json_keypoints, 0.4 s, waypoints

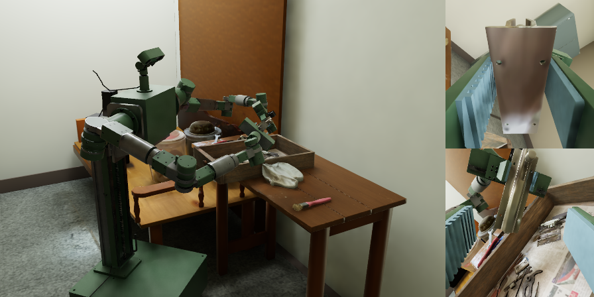R 477 144 230, -14 98 -14, 80 3 -60, 60. L 473 258 230, 31 -95 6, -53 -12 84, 32. Camera 944 -1614 804, -32 88 -34, 94 34 0
{"right": {"points": [493.6, 26.3, 246.7, 444.6, 142.7, 253.7, 508.7, 145.0, 205.7]}, "left": {"points": [435.3, 372.0, 222.8, 458.9, 255.1, 251.8, 486.5, 261.4, 208.4]}}

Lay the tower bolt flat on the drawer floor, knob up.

{"right": {"points": [469.0, 61.9, 216.6, 439.3, 176.3, 261.5, 488.5, 185.7, 200.0]}, "left": {"points": [435.3, 372.0, 222.6, 467.4, 257.0, 238.3, 478.1, 259.4, 221.5]}}
